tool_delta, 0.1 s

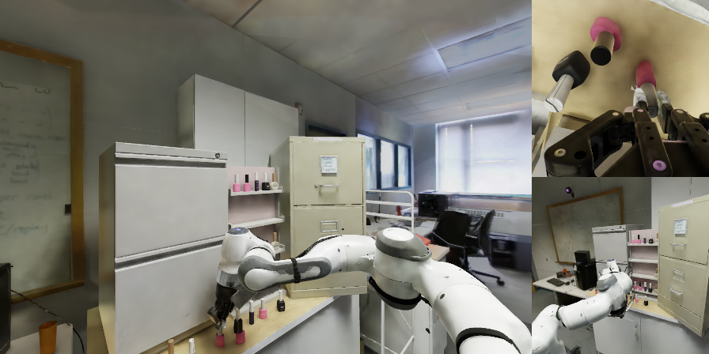R -164 510 741, -21 97 13, -52 0 -86, 16. Camera 573, 0 -1 100, 100 1 0

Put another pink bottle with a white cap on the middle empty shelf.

R503498503499500497538
